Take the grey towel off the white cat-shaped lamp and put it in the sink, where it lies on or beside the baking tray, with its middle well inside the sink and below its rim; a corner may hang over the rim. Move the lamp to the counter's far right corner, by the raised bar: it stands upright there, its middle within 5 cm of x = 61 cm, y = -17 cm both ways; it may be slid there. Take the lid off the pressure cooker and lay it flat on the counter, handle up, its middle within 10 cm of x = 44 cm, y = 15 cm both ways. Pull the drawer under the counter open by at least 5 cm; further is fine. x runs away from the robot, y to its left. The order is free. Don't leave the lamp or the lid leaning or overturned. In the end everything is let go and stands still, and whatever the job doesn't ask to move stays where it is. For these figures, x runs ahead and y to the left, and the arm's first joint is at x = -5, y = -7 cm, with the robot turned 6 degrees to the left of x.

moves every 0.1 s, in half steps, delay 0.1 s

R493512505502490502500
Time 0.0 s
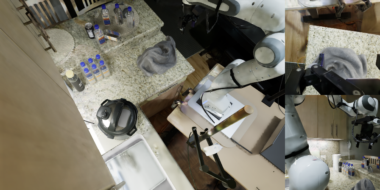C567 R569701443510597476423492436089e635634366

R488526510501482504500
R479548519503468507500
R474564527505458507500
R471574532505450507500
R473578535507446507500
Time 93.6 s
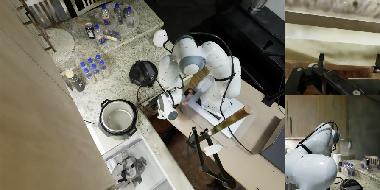C567 R530834386477576561583483554088e557672381

R541534451476510483500
R541534453478510483500
R541534453478508483500
R541534451478508483500
R541534449478508483500
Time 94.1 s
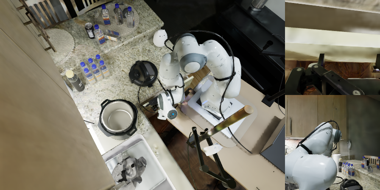C567 R532834383481581556583483553088e558671383

R543534450478508483500
R541534453480508485500
R536534459482508485500
R533534464484506488500
R531534468486506488500
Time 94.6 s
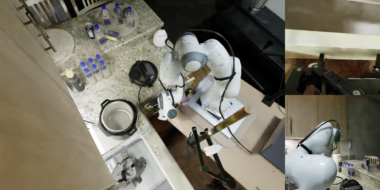C567 R534834380483583552583483553088e559670384

R530534470486506488500
R530534470486506488500
R530534470488506488500
R530534470488506488500
R530534470488506488500
R530534470488506488500
R530534470488506488500
R523514481493504493500
R515494492501504496500
R515456496502504498500
R512420498
R506380503
R501350510497502495500
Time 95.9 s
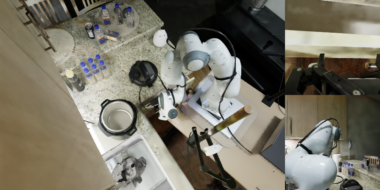C567 R535830379484583553584483552088e562665383

R498336516491502493500
R497330522489502492500
R499346522489502492500
R500366516489500494500
R503412507492498497500
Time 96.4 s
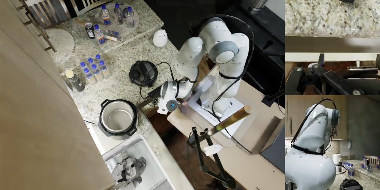C567 R533803382488586550584481551088e584645380

R502450500494498499500
R503480494494498499500
R502496488492500497500
R498502488492500497500
R494502487492500497500
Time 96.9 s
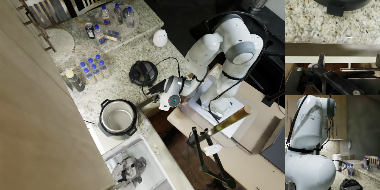C567 R535795384488586550584481552088e596639376

R491500491494500497500
R491500493
R490498497
R490498497
R494500499
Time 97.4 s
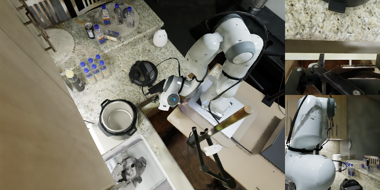C567 R534795383489587548583482552088e596639376

hold
hold
hold
hold
hold
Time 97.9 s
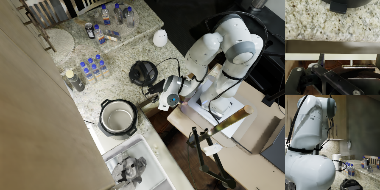C567 R534795383489587548583482552088e596639376

hold
hold
hold
hold
hold
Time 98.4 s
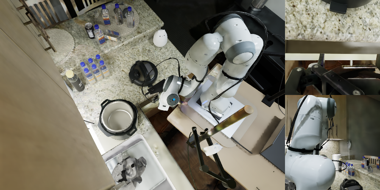C567 R534795383489587548583482552088e596639376

hold
hold
hold
hold
hold
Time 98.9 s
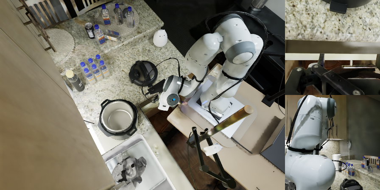C567 R534795383489587548583482552088e596639376

done
